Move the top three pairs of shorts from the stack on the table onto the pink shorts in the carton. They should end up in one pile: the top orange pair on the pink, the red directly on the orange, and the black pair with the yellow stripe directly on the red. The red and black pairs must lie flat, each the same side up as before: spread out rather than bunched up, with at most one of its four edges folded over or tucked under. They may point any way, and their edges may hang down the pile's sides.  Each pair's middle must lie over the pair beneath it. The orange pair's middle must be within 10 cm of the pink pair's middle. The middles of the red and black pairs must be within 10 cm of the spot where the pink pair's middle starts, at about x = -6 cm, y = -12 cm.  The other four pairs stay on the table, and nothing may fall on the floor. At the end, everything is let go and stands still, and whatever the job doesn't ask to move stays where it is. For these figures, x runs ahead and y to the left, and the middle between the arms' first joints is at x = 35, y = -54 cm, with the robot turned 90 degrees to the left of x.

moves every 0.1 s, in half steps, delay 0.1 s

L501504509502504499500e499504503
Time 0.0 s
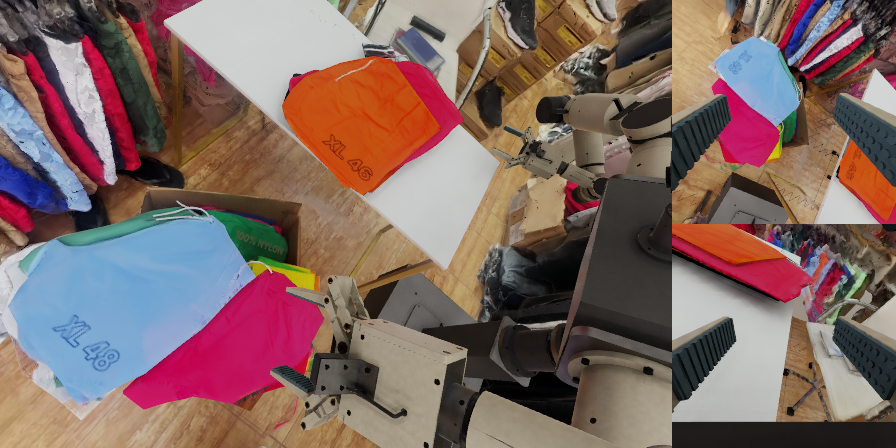C560 R694659404422533553543467584076e752630424 L525597256454582533504465593076e543578192

L508512536504512495500e497514514
L519524570505522489500e499524530
L530538599507532485500e500538542
L536548621512538482500e503554549
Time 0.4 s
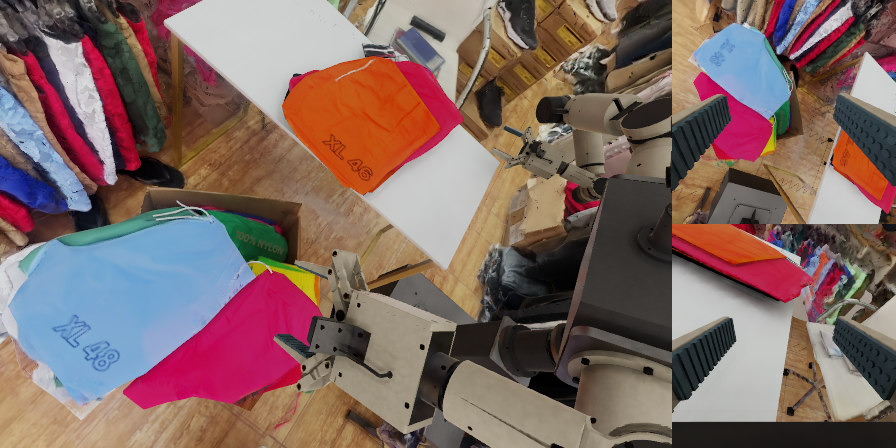C560 R694659404422533553543467584076e752630424 L527600268463583541514461591076e543582196

L544554637517540479500e508568558
L550562645521542478500e515580560
L551568650526540477500e523590562
L551574647528536478500e534596559
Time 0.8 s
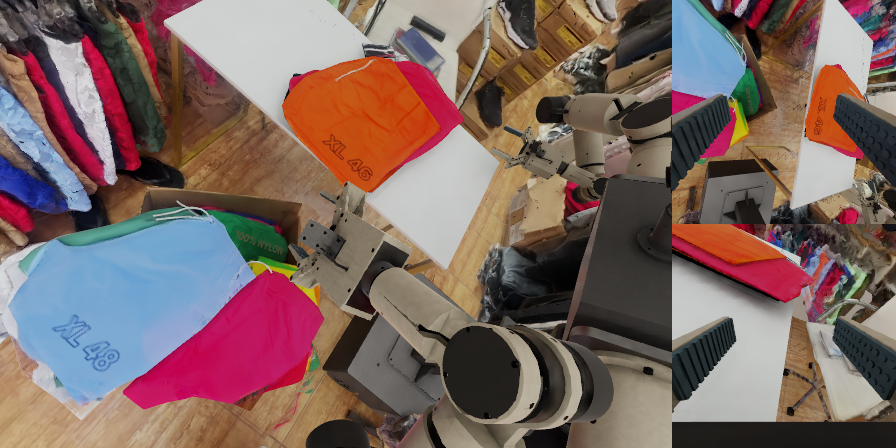C560 R694659404422533553543467584076e752630424 L537612298492579561534445576076e546597208

L550582638531530481500e543598555
L546592626529522482500e554598550
L542600612526516485500e561594545
L539604595524510488500e565586538
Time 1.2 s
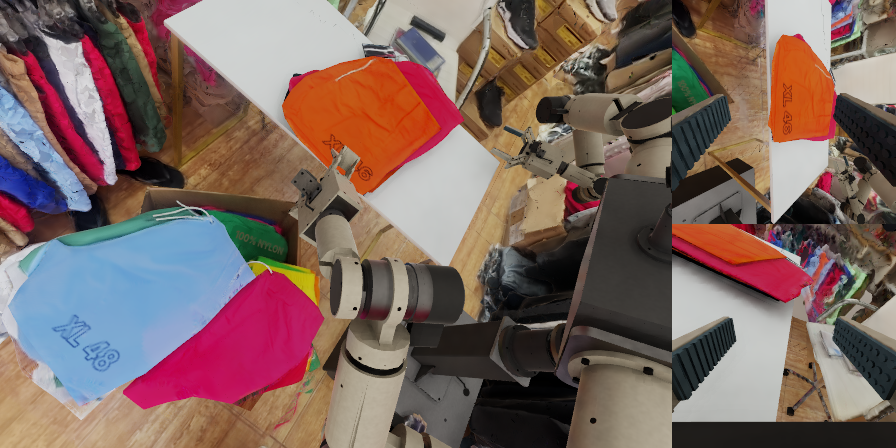C560 R694659404422533553543467584076e752630424 L547630328515562577539425553076e555617219

L539604577520506491500e565576528
L537598560516502491500e562564523
L532584543510500493500e555550516
L528566529507500495500e541534510
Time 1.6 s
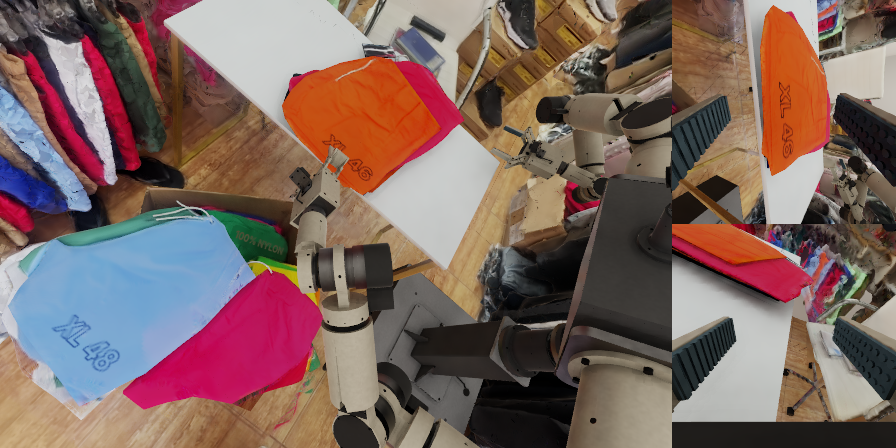C560 R694659404422533553543467584076e752630424 L554650344521549584536416540076e568632225

L516540516e525520505
L505516504e510508500
hold
hold
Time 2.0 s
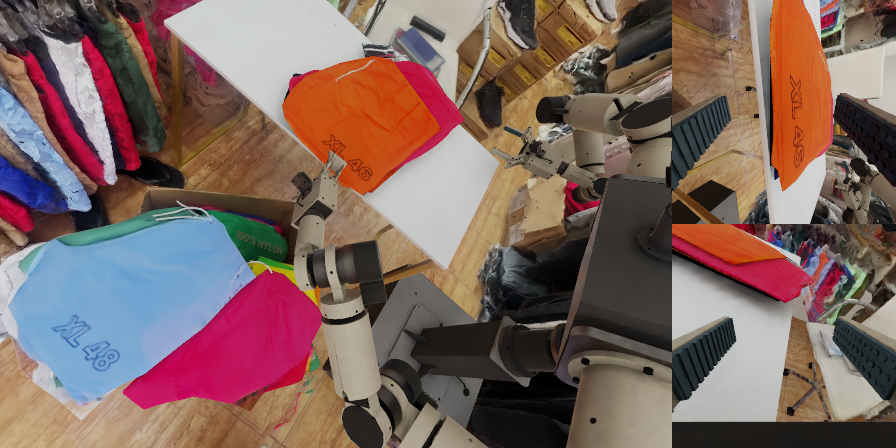C560 R694659404422533553543467584076e752630424 L557657347522547585534414538076e573636227

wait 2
L497506517503498501500e511502512
L498526553505494504500e530498540
L510544574503492505500e546494558
L520540557e540494547
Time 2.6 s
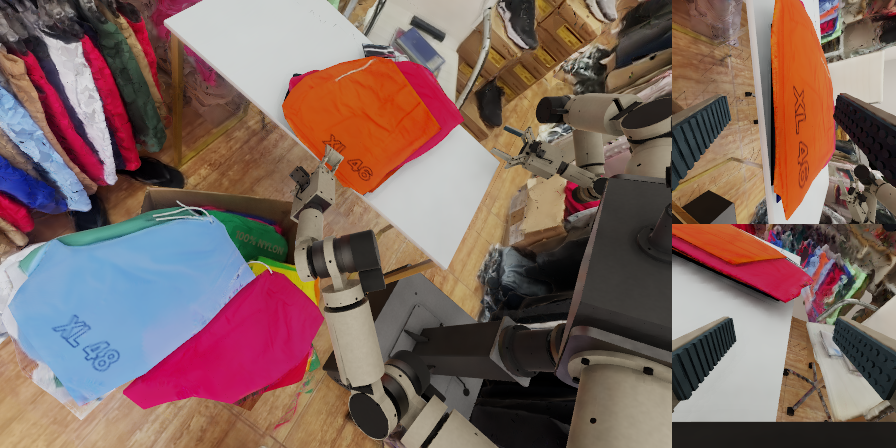C560 R694659404422533553543467584076e752630424 L556662354518546587535414538076e577636231

L514518524e518496519
L503502505
hold
hold
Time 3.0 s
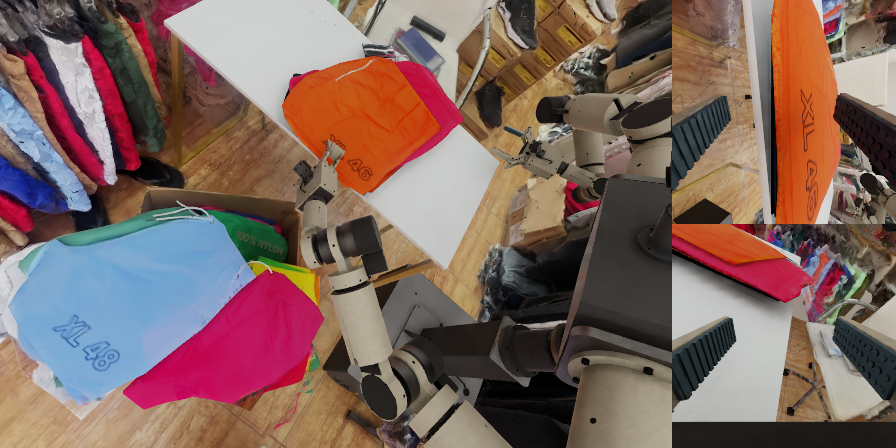C560 R694659404422533553543467584076e752630424 L558665359517545587535414538076e581635237

hold
L500500500500500500460
L500500500500500500460
L500500500500500500460
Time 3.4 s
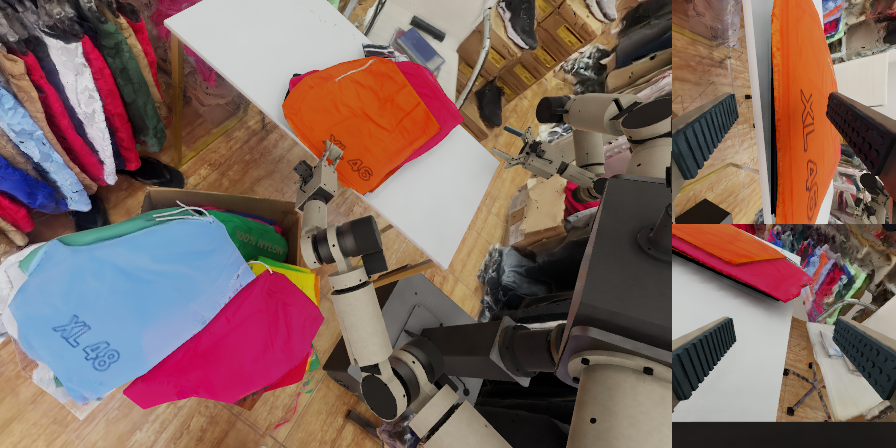C560 R694659404422533553543467584076e752630424 L558665359517545587535414538058e581635237

L500500500500500500460
L500500500500500500467
L500500500500500500480
L500500500500500500486
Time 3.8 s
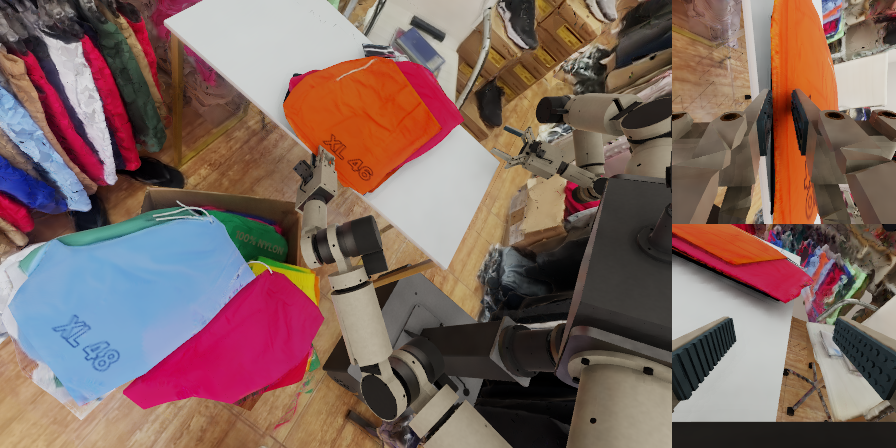C560 R694659404422533553543467584076e752630424 L558665359517545587535414538015e581635237

L500500500500500500486
L500500500500500500486
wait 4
L499500498503500498490e501502497
L497500495508500490490e501504497
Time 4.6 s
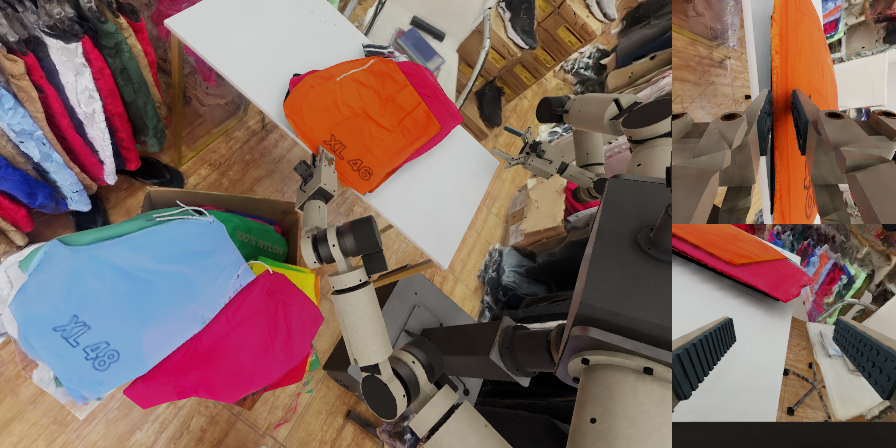C560 R694659404422533553543467584076e752630424 L558665359517545587535414538015e581635237

L494496492513502481490e498504497
L495486493522502472490e496502498
L497472495530500469490e496504498
L496462498533498470490e496506498
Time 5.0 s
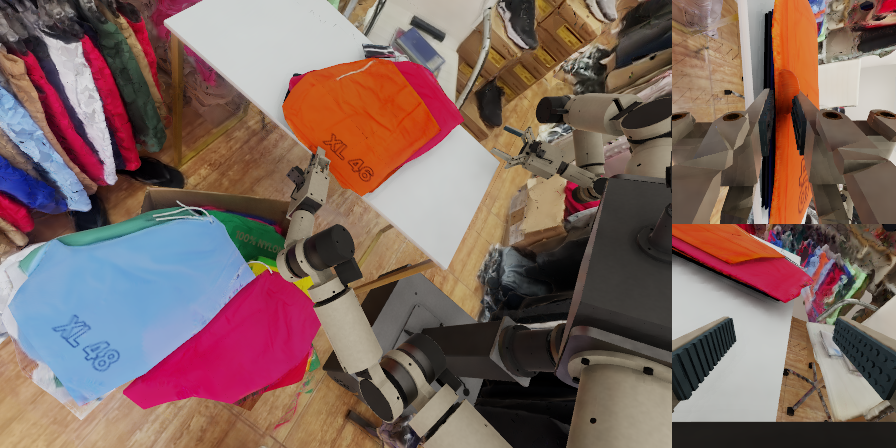C560 R694659404422533553543467584076e752630424 L558663358525530592521405525014e580636236

L494456499532496473490e497504499
L494458499528496478490e497502499
L494472499518496487490e498500501
L496486501507498495490e500500500
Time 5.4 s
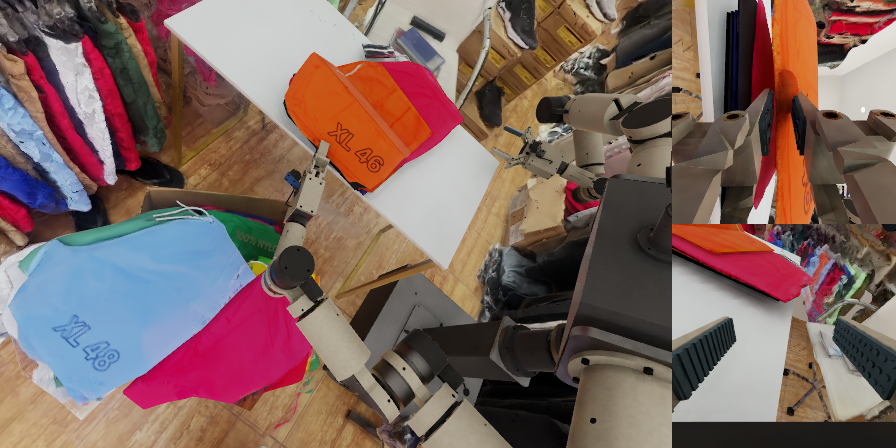C560 R694659404422533553543467584076e752630424 L557655357526505596504400505014e580637236

hold
hold
hold
hold
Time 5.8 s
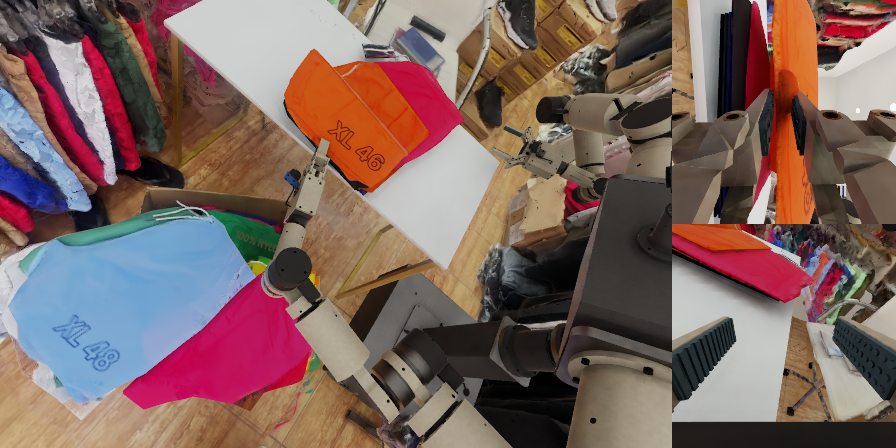C560 R694659404422533553543467584076e752630424 L557654357526504597503400503014e580637236

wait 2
L497492499e497498499
L488466494501504502490e490492500
L476436487501506504490e480482502
L466406482502508506490e471476501
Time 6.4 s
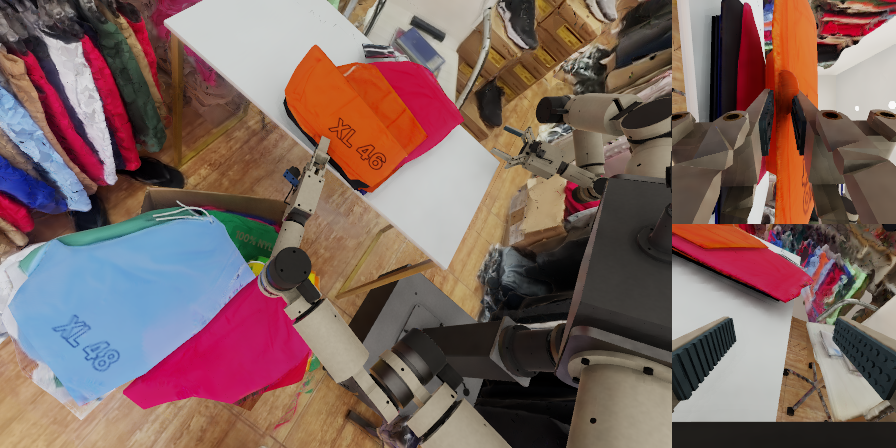C560 R694659404422533553543467584076e752630424 L555649356527503596503400503013e578635236

L463392472500510510490e466468500
L459380463496506512490e462466497
L459378455492504513490e462462495
L459380448488502514490e459454497
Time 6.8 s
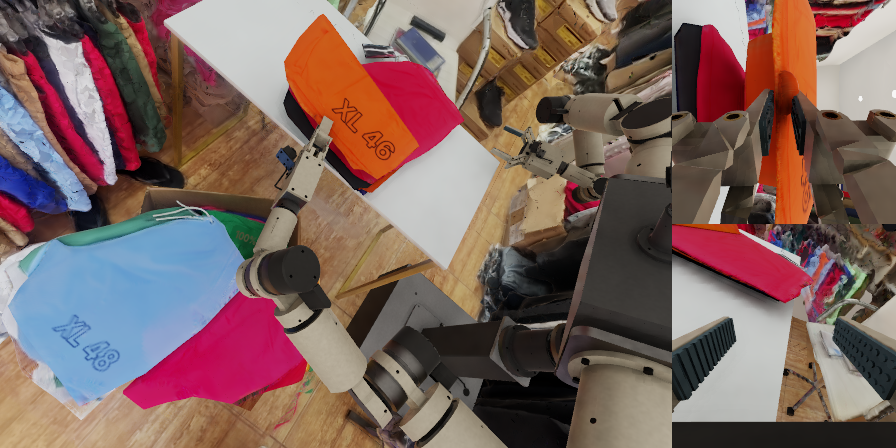C560 R694659404422533553543467584076e752630424 L547625349533508594511401504013e571629235

L457384442488496514490e461452496
L458394436486492512490e464456493
L461406437485488510490e467456494
L464418442487486509490e473460492
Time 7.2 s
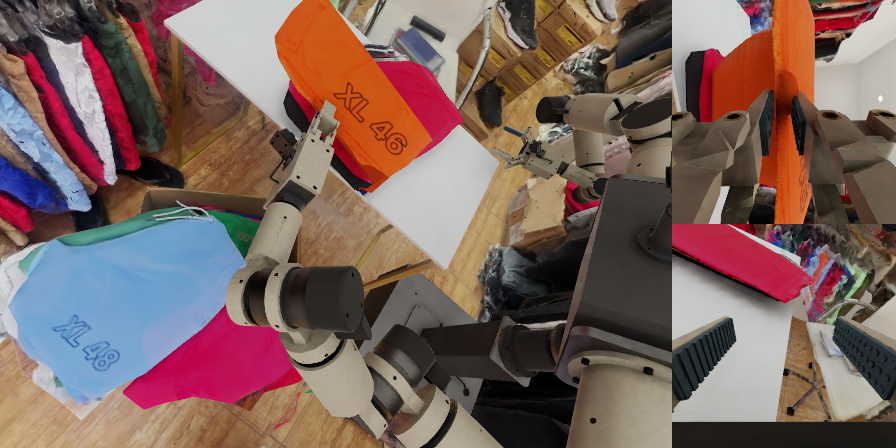C560 R694659404422533553543467584076e752630424 L539602336529521594519403516013e563619234

L470434450490486507490e478466493
L475450461493488505490e485474496
L487472478497492502490e491486497
L496488491e496496498
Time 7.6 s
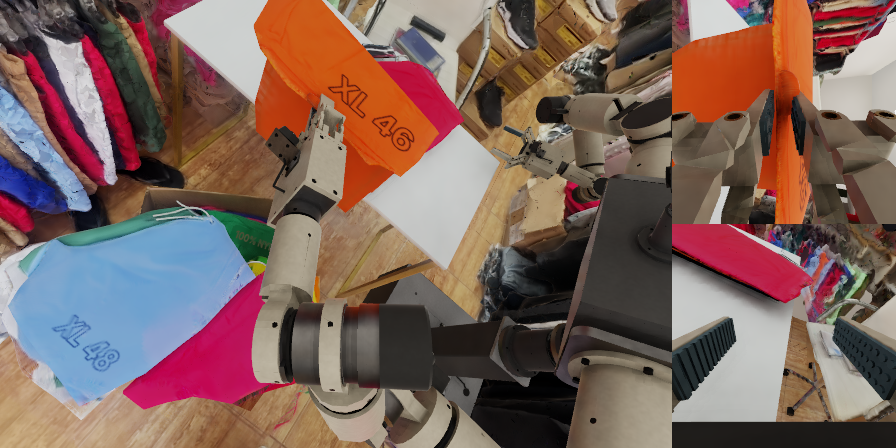C560 R694659404422533553543467584076e752630424 L533590327519528594522405524013e559613233

hold
hold
hold
hold
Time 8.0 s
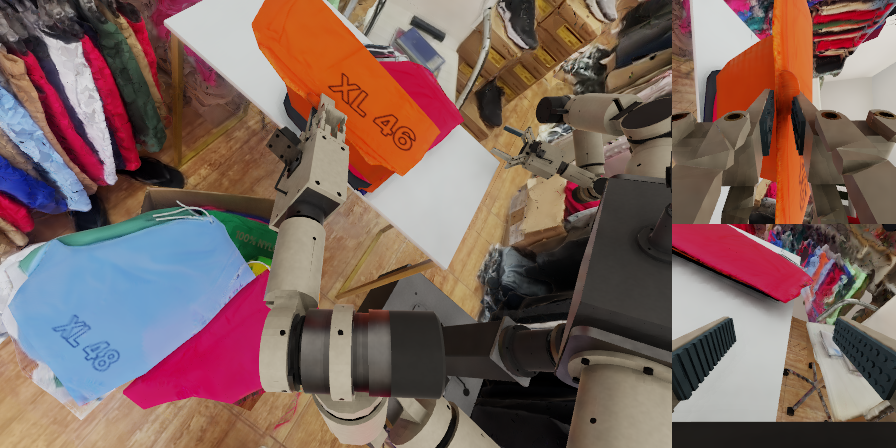C560 R694659404422533553543467584076e752630424 L533589326518529594522406525013e558612233

hold
hold
L503516493500502500490e504510499
L513560474500508500490e517544496
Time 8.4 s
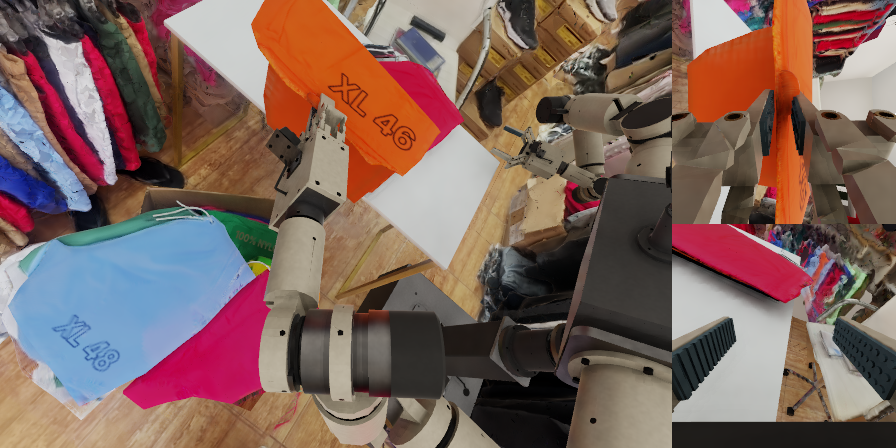C560 R694659404422533553543467584076e752630424 L533589326518529594521406525013e559614233

L527616447502516499490e538582491
L536660419504518499490e559612483
L549688395506514498490e582626475
L563702376505508494490e601624466
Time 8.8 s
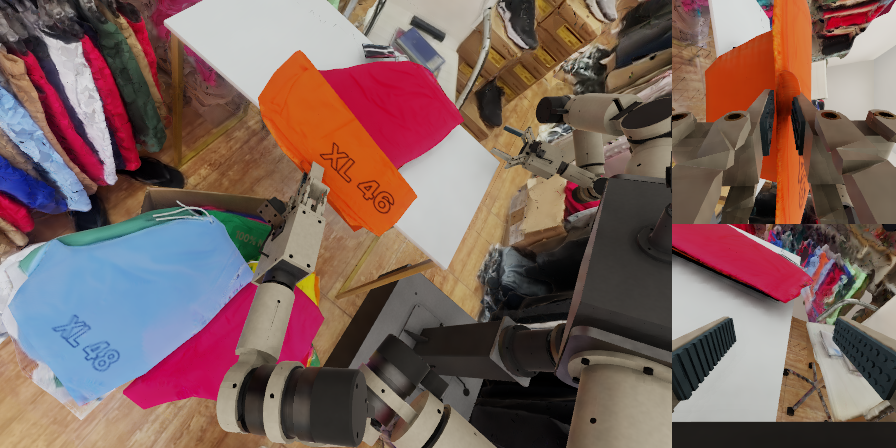C560 R694659404422533553543467584076e752630424 L539617311528527592525405520013e569631230

L574698368503504493490e607608462
L581674375501502494490e602584461
L576630396498500494490e584558466
L550576436499498496492e552532481
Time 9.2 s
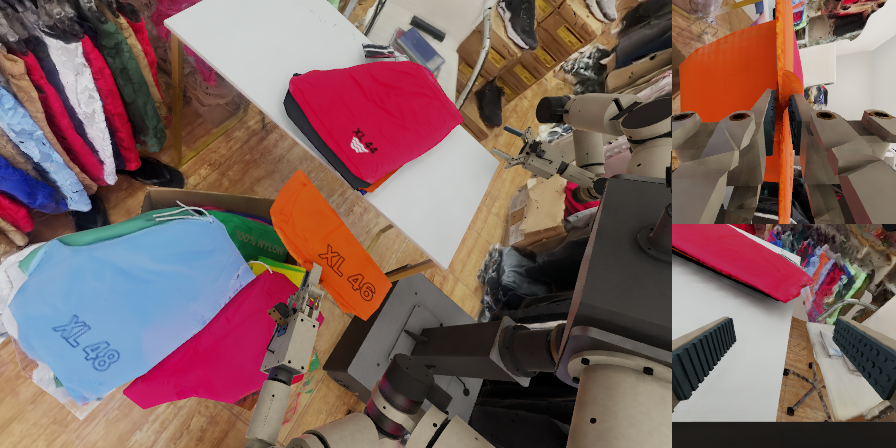C560 R694659404422533553543467584076e752630424 L553653287532524591523404517010e588651223

L520528476500500500492e520512494
L504504495500500500492
L500500500
hold
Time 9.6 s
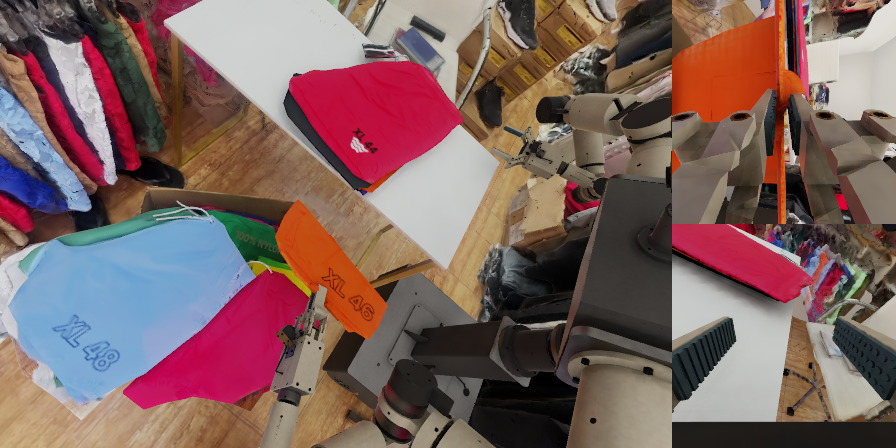C560 R694659404422533553543467584076e752630424 L560662279532524592521404518009e594655221

hold
hold
L488510489497498502492e492500491
L454538459493494507492e474502469
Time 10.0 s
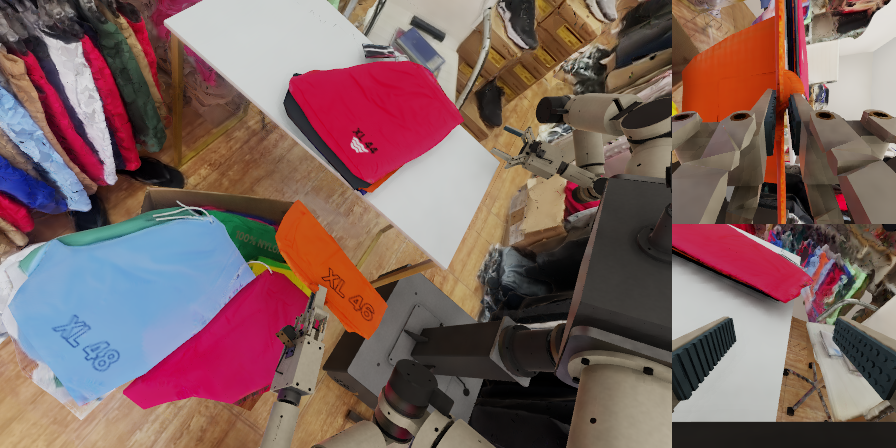C560 R694659404422533553543467584076e752630424 L559663279532525592521404519009e593655219

L419570418488490514492e454504442
L395586381481486518492e443500418
L389588351478484520492e440496403
L397580335479484519492e446488398
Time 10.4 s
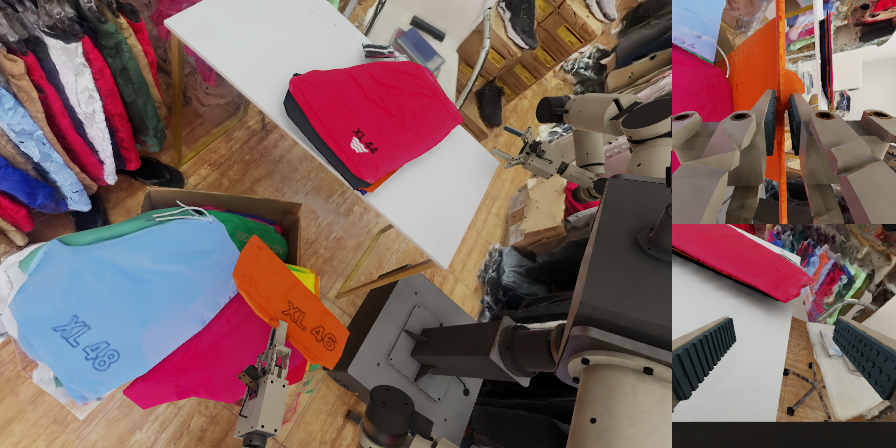C560 R694659404422533553543467584076e752630424 L541678258521538590529410531009e585655207

L418564340480486516492e455484404
L443544369485490513492e468484422
L467524418491496508492e481488452
L488508469e492494481
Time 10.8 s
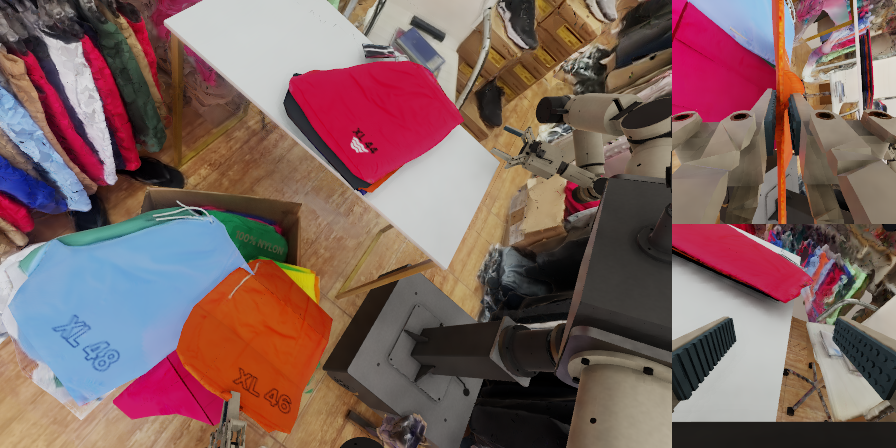C560 R694659404422533553543467584076e752630424 L526690229508551586536418545009e576653189

L497500495
hold
hold
hold
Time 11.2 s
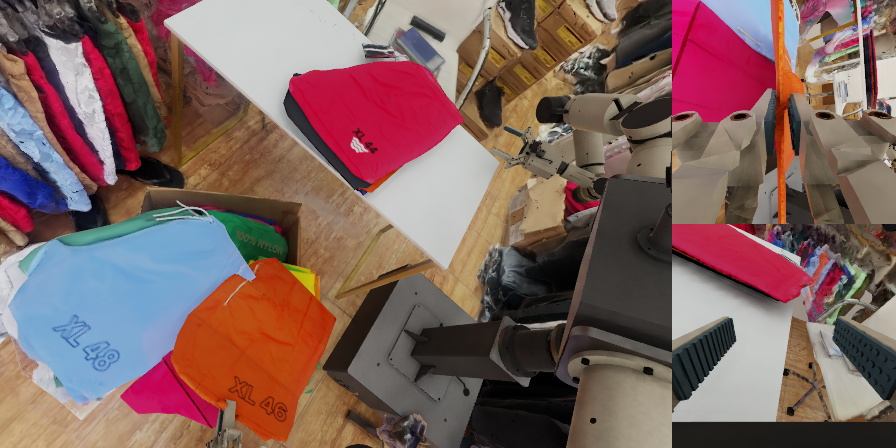C560 R694659404422533553543467584076e752630424 L525691226508552585537419546009e575652187

hold
L492510496498498501492e497498499
L473538485497494502492e489492498
L458568475493492505492e477486494
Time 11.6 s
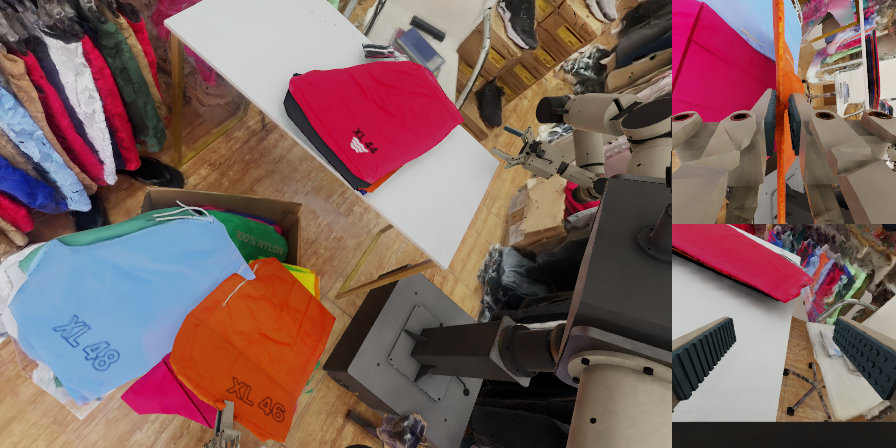C560 R694659404422533553543467584076e752630424 L523693225506553585537420547009e574651187

L460584474489496508492e472480495
L472586481487502509492e471480493
L486570490491506508492e475482493
L496542498495508506492e484486494
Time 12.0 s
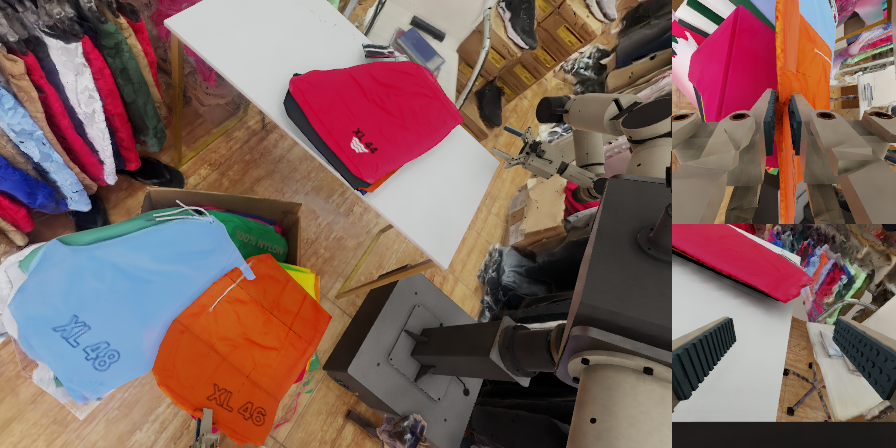C560 R694659404422533553543467584076e752630424 L516711220502560580541426554010e569648186

L498514501498504504490e493494497
L500502500498502501489
L502502499500500500489
hold
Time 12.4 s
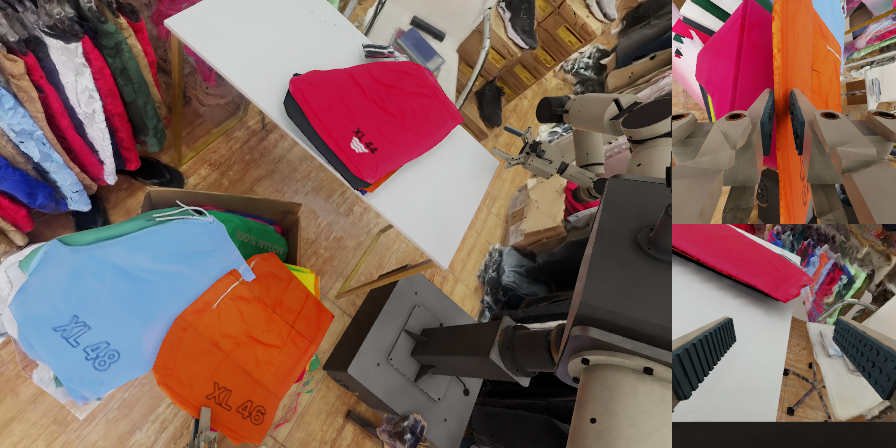C560 R694659404422533553543467584076e752630424 L515714220502561579543428554012e568647185

hold
L500500500500502500514
L500500500500502500512
L500500500500500500509
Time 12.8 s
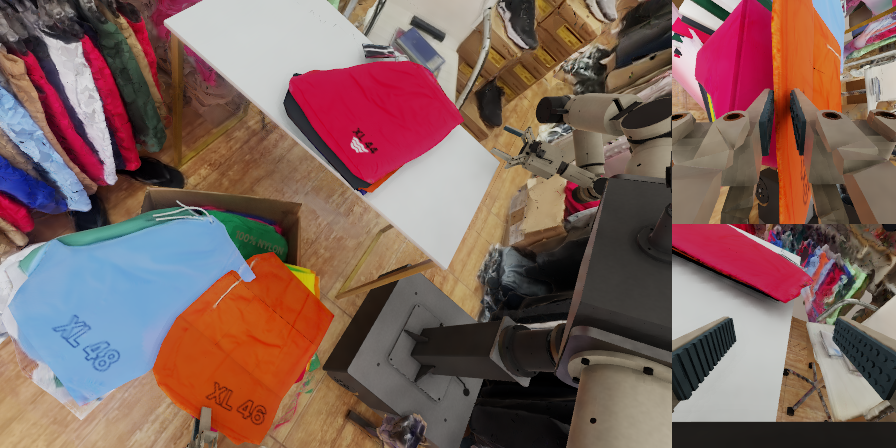C560 R694659404422533553543467584076e752630424 L516715220503561579544428554013e568646185

hold
hold
hold
hold
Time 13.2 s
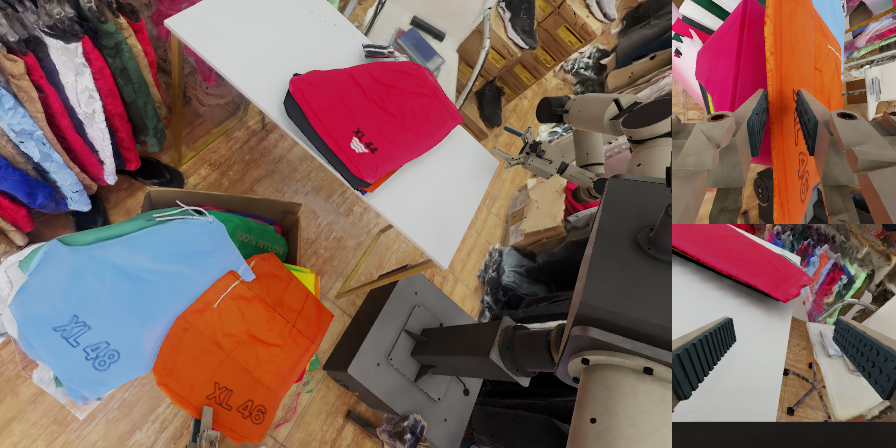C560 R694659404422533553543467584076e752630424 L516715220503561579544428554023e568646185

hold
hold
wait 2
L489486488e491490497
L473458468e469470487
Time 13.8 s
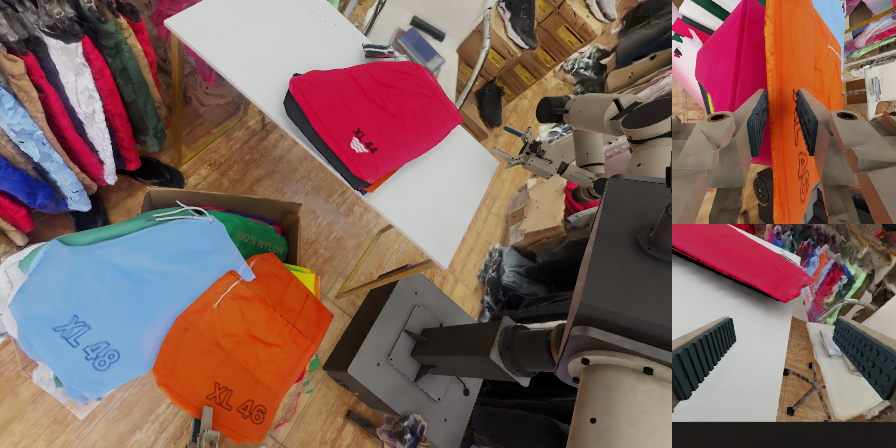C560 R694659404422533553543467584076e752630424 L516715220503561579544428554023e568646185

L470450465e466468487
L484474484e485484493
L496494498
hold
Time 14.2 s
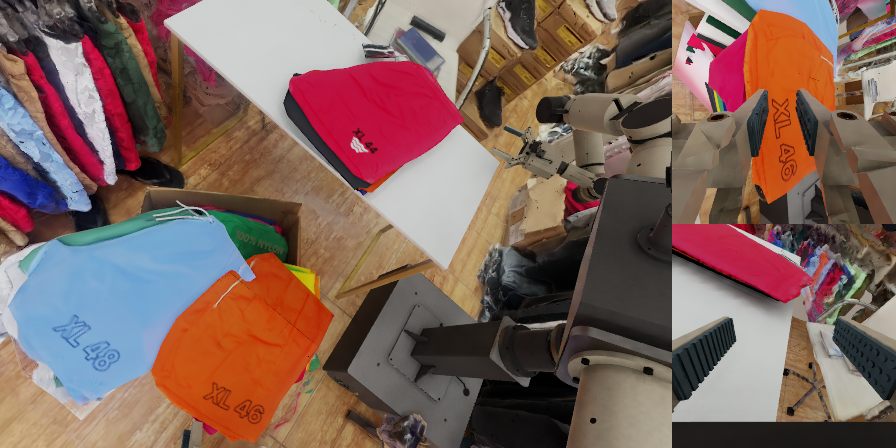C560 R694659404422533553543467584076e752630424 L511707215503561579544428554023e562641183

hold
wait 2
L484522509489498505500e505508518
L451556527469498519500e516518547
L446554535467502523500e515518550
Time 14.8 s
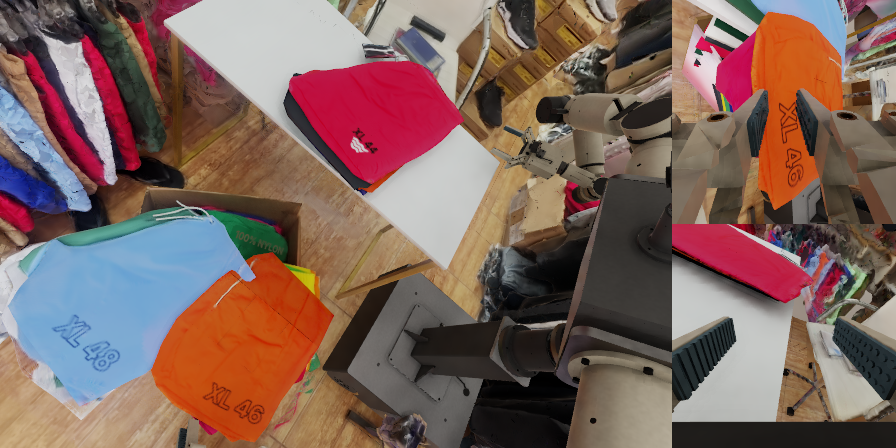C560 R694659404422533553543467584076e752630424 L507711216499567574546434560023e563642185

L478524520485502510500e507508524
L498504504
hold
hold
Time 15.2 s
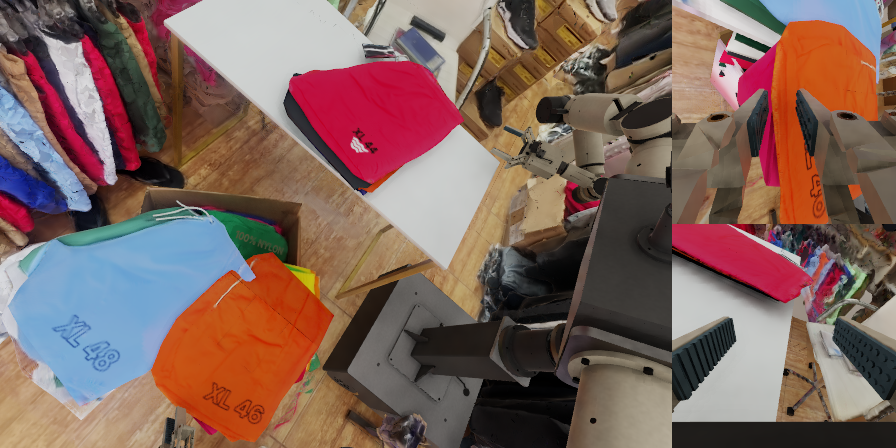C560 R694659404422533553543467584076e752630424 L503716220494574567551444566023e565644191

hold
L501510512e502500499
L501530529e506504501
L504534531e504504499
L505516514e503502501
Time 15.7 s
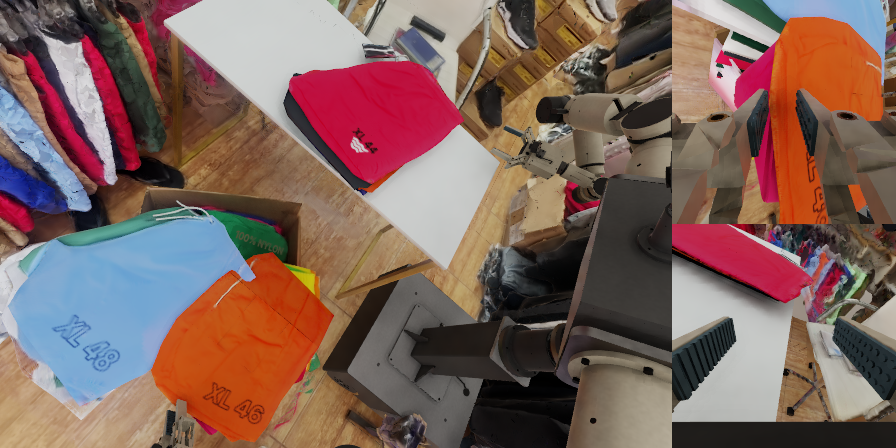C560 R694659404422533553543467584076e752630424 L503720223494574567550444566023e566645191

L501504502
hold
hold
hold
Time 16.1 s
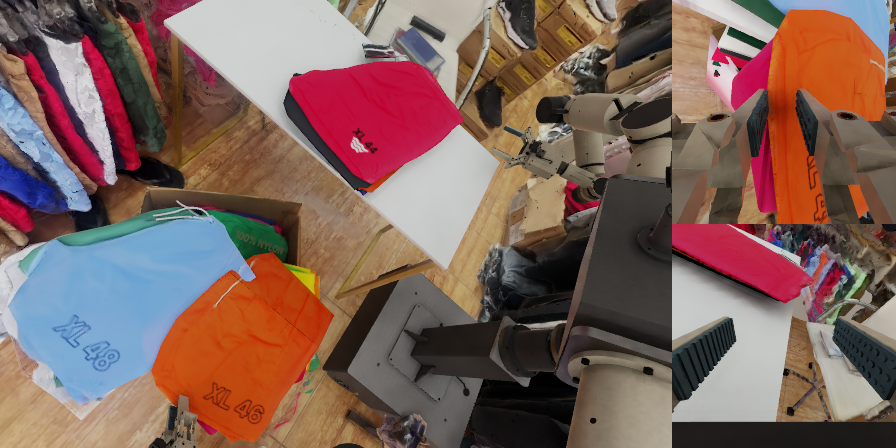C560 R694659404422533553543467584076e752630424 L503721225494574567550444566023e566645191

L500500500500502500478
L500500500500502500478
L500498500500500500488
L500500500500500500491
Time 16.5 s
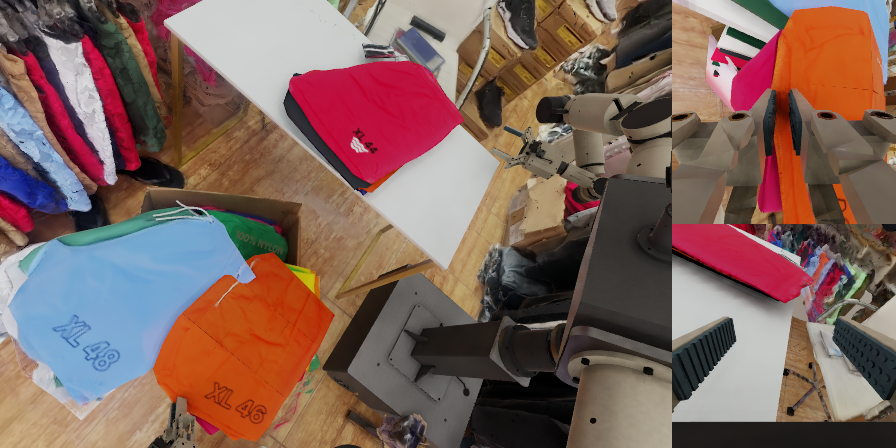C560 R694659404422533553543467584076e752630424 L503721225495574567551444566010e566645191

L500502500500500500491
L500500500500500500492
hold
hold
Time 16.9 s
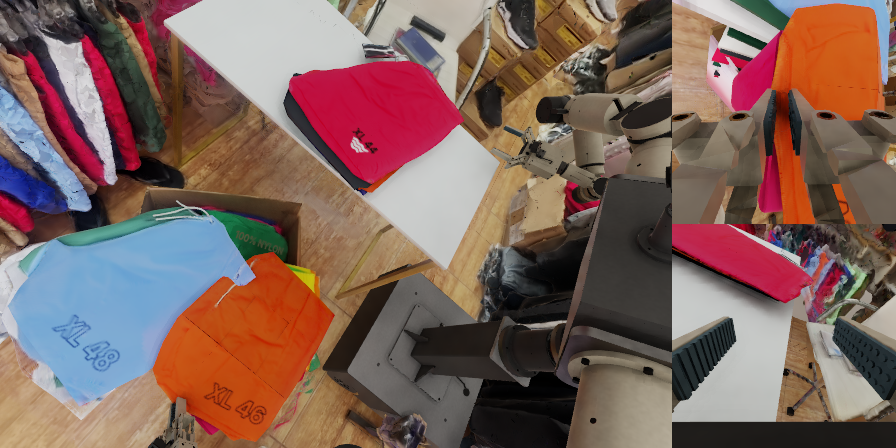C560 R694659404422533553543467584076e752630424 L503721224495574567551444566010e566645191

hold
hold
L494494492e495496489
L483484475e484484467
L479484470e482480464
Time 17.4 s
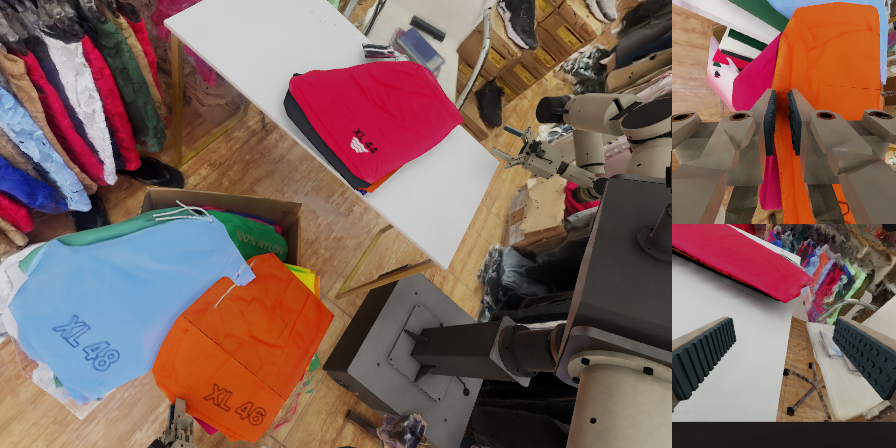C560 R694659404422533553543467584076e752630424 L502720223495574567551444565009e565644189

L490492482e490488482
L497498495
hold
hold
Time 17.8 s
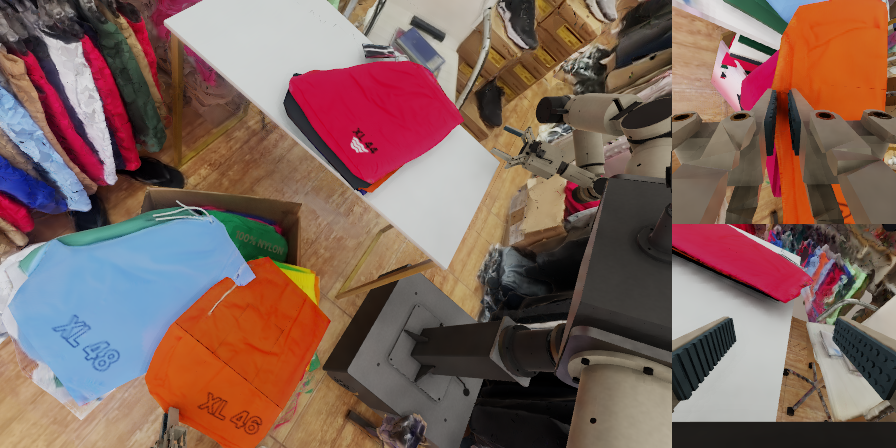C560 R694659404422533553543467584076e752630424 L500719220495574567551444566009e563642185

hold
L500500500500500500540
L500500500500500500540
L500500500500500500540
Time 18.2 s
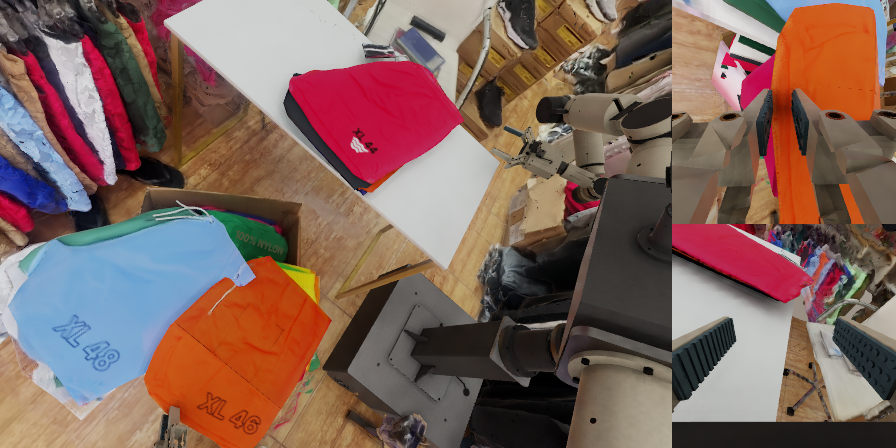C560 R694659404422533553543467584076e752630424 L500719220495574567551444566025e563642185

L500500500500500500540
L500500500500500500527
L500500500500500500515
hold
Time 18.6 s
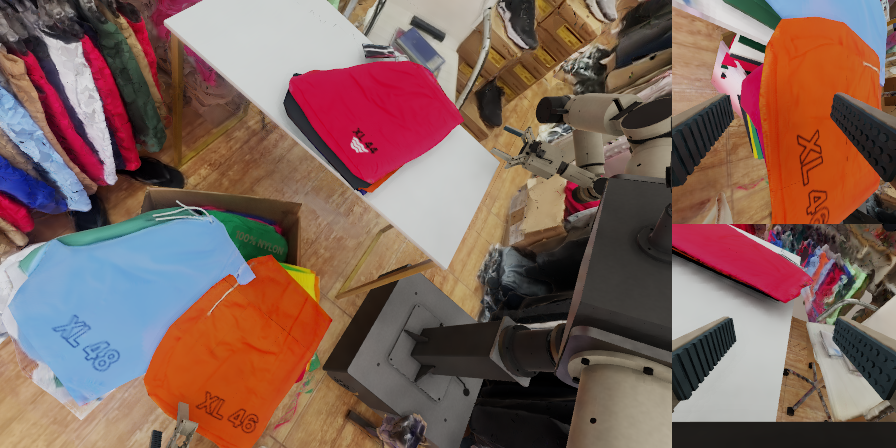C560 R694659404422533553543467584076e752630424 L500719220495574567551444566075e563642185

hold
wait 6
L512524524501502504500e516516509
L536566565504506509500e543540524
L546574570504506509500e546542524
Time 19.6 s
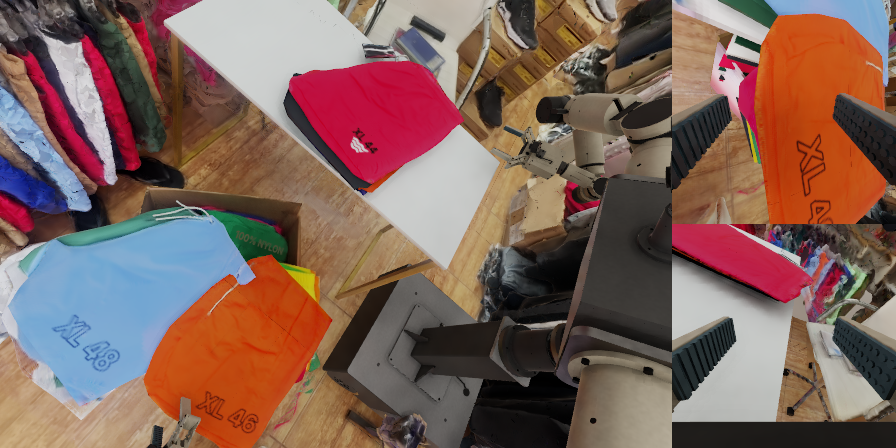C560 R694659404422533553543467584076e752630424 L502723225493573568553445565076e565644187

L527536535e526522513
L509508506
hold
hold
